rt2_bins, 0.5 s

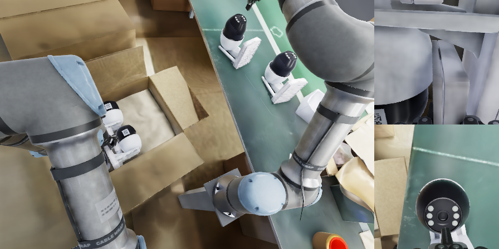R 665 -626 235, 0 0 -100, 2 -100 0, 0. L 404 97 -283, -38 -7 -92, 16 -99 1, 25. Camera 123 54 727, 25 -36 -90, -41 -88 24

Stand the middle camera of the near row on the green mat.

0 128 128 128 128 128 128 255 125 127 129 128 128 128 254
